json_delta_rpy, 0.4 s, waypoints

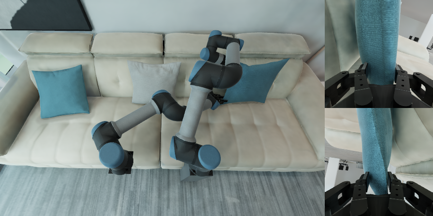R 655 -552 766, 0 -94 -35, 99 5 -14, 32. L 566 -558 458, 4 -100 -5, -95 -5 32, 41. Camera -158 -14 1501, 51 1 -86, 2 -100 0

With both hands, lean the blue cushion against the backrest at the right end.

{"right": {"position": {"x": 8.2, "y": -0.4, "z": -7.5}, "rotation": {"roll": 0.2, "pitch": 1.2, "yaw": 0.2}, "grip": 0.00}, "left": {"position": {"x": 0.1, "y": -0.1, "z": -6.6}, "rotation": {"roll": 0.5, "pitch": 1.5, "yaw": -0.1}, "grip": 0.07}}
